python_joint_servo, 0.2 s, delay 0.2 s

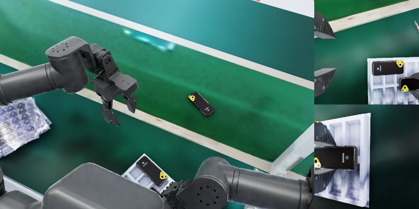R joints -86 -42 106 -135 64 -51 48, 219 -31 34, 11 32 -94, -95 33 0, 46. L joints -66 59 -67 -111 5 30 -85, 410 186 113, -10 -29 -95, -94 33 0, 61. Camera 39 -107 972, 46 21 -86, 42 -91 0
right.servo_j([-1.508, -0.729, 1.850, -2.358, 1.119, -0.897, 0.846])
right.gripper.move(0.046)
left.servo_j([-1.151, 1.037, -1.164, -1.936, 0.086, 0.521, -1.486])
left.gripper.move(0.061)

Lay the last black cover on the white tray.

right.servo_j([-1.500, -0.730, 1.856, -2.356, 1.134, -0.895, 0.838])
right.gripper.move(0.062)
left.gripper.move(0.062)
